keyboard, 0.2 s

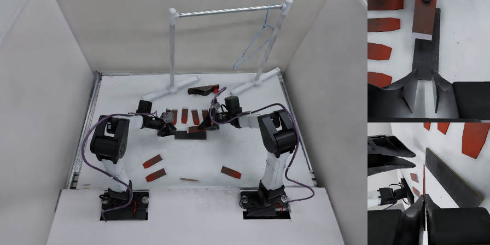R 82 909 498, -90 42 12, 43 90 7, 2. L -45 927 487, 92 39 2, 4 -5 -100, 20. Camera 978, 0 87 50, 100 0 0

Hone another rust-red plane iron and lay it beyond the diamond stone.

R> f2 k1 l1 x2 L> f2 i1 e1 j1
